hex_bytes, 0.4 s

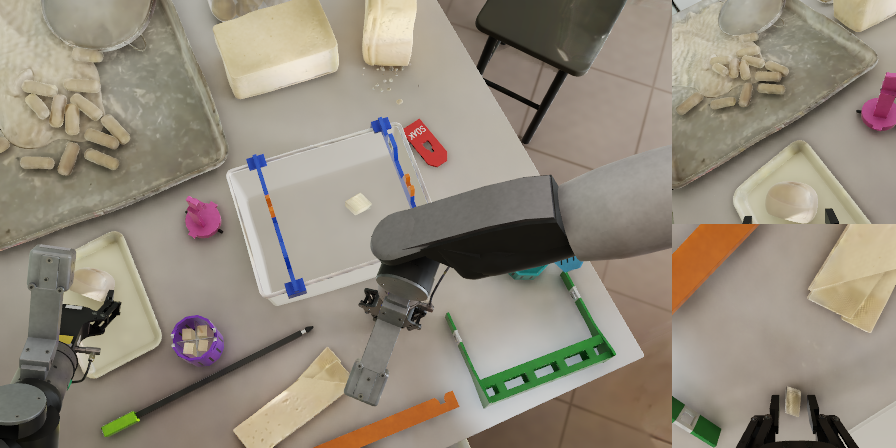R 75 947 186, -2 100 -4, -91 0 40, 25. L -348 887 204, -12 72 69, 97 22 -7, 70. Camera 968, 0 94 33, 100 0 0

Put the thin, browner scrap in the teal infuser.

7F78038628008008009F6800800800800800800000
